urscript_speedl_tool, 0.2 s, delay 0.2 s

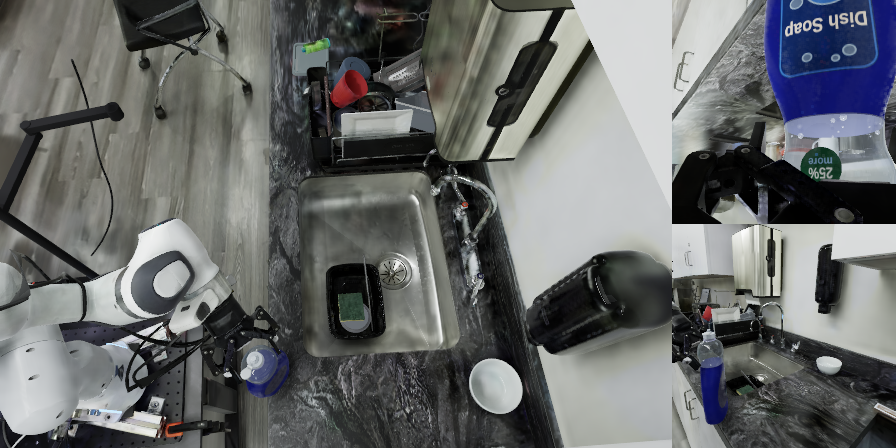R -158 899 132, 47 64 -61, 80 -1 60, 88. Camera 1085, -1 89 45, 100 1 0

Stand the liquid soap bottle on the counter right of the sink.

speedl(in_tool([0.001, -0.002, 0.002, 0.00, 0.00, 0.00]), a=5)
rq_move(0)
